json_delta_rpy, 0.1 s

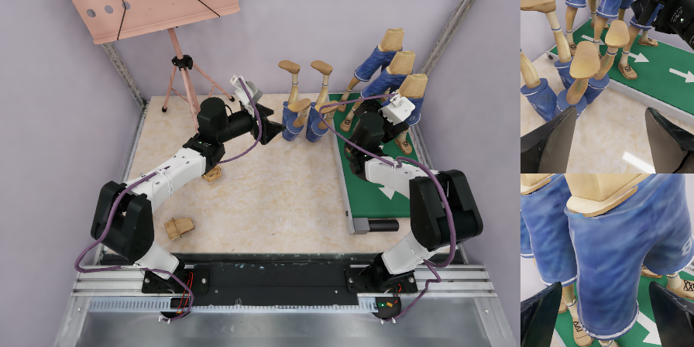R 454 -337 234, 73 -68 5, -63 -71 -32, 85. L 389 -3 287, 48 -88 -2, -87 -48 8, 65. Camera -117 19 860, 50 3 -87, 0 -100 -4

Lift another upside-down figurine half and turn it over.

{"right": {"position": {"x": -6.6, "y": 12.5, "z": 1.1}, "rotation": {"roll": 1.3, "pitch": -0.3, "yaw": 2.2}}, "left": {"position": {"x": 9.1, "y": -7.6, "z": -0.3}, "rotation": {"roll": 2.8, "pitch": 0.6, "yaw": 0.2}, "grip": 0.69}}
